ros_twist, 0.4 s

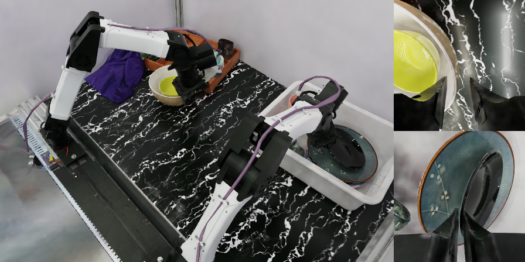R 558 -320 104, 60 -1 -80, 65 -58 50, 4. L 402 133 79, 35 14 -93, -19 -96 -22, 30. Camera -109 -472 823, 45 48 -76, 73 -68 0

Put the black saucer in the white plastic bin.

right_twist: {linear: {x: 0.002, y: 0.000, z: -0.015}, angular: {x: -0.02, y: -0.02, z: 0.00}}
right_gripper: {position: 0.000}
left_twist: {linear: {x: -0.006, y: 0.004, z: -0.072}, angular: {x: 0.03, y: 0.09, z: -0.01}}
left_gripper: {position: 0.030}
